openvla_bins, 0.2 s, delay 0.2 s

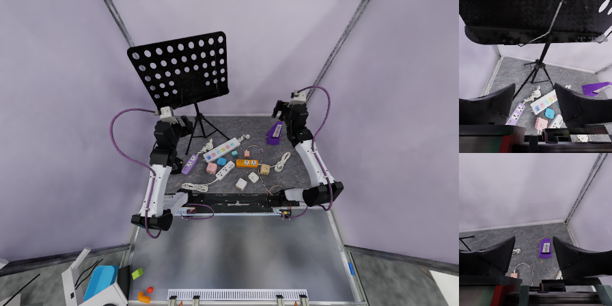R 300 -245 756, 7 -80 59, 99 10 2, 89. L -248 -151 714, -1 -77 63, 97 -15 -16, 88. Camera 941, -1 -48 -88

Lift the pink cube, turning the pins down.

111 141 135 109 114 115 255 136 148 137 112 127 136 253
